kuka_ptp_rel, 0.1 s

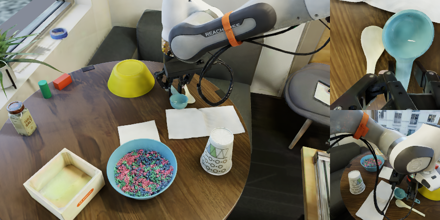R joints -12 21 -4 -101 1 123 39, 626 -172 26, 0 0 -100, 83 56 0, 35. Camera 438 521 651, 22 -67 -71, -95 -31 0

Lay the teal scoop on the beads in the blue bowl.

PTP_REL {A1 -0.01, A2 -0.01, A3 0.01, A4 -0.02, A5 0.03, A6 0.05, A7 -0.03}
GRIP(32.0)
